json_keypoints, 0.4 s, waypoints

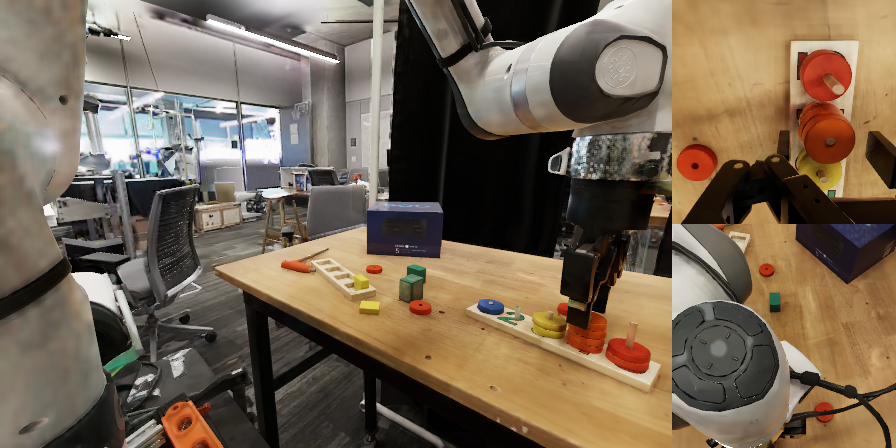R 532 -229 59, 0 0 -100, -100 8 0, 54. Camera 64 -299 254, 62 75 -21, 77 -64 -2
{"arm": {"points": [532.1, -229.4, 178.6, 568.7, -232.1, 58.5, 495.1, -226.0, 58.6]}}

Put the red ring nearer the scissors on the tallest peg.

{"arm": {"points": [586.7, -211.4, 212.8, 623.4, -214.1, 92.7, 549.6, -208.0, 92.9]}}
